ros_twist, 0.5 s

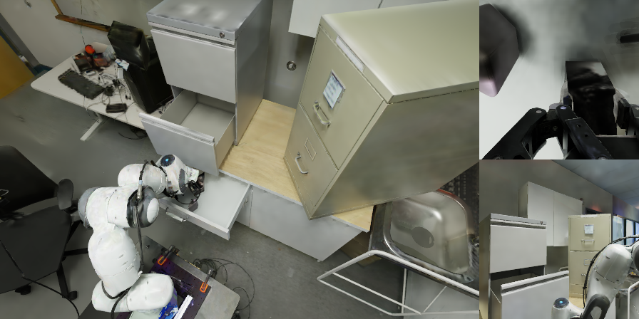R 523 194 -83, 20 -9 -97, 48 88 2, 36. Camera 102 -346 1116, 49 28 -82, 50 -87 0

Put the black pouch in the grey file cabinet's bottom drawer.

twist: {linear: {x: 0.000, y: 0.000, z: 0.001}, angular: {x: 0.00, y: 0.00, z: 0.00}}
gripper: {position: 0.000}
